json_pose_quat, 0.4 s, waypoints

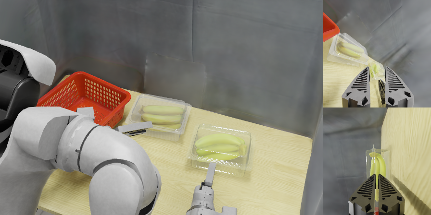R 433 -256 57, 98 18 -7, -7 -1 -100, 9. L 416 -30 156, 74 -66 -15, -27 -49 83, 59. Camera -352 -443 1062, 66 31 -68, 42 -91 0
{"right": {"position": [0.433, -0.256, 0.057], "rotation": [0.524, -0.562, 0.467, -0.437], "gripper": 0.009}, "left": {"position": [0.416, -0.030, 0.156], "rotation": [0.493, 0.753, 0.100, 0.425], "gripper": 0.059}}

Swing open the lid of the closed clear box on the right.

{"right": {"position": [0.436, -0.254, 0.057], "rotation": [0.524, -0.563, 0.469, -0.435]}, "left": {"position": [0.407, -0.056, 0.148], "rotation": [0.539, 0.730, 0.153, 0.392]}}
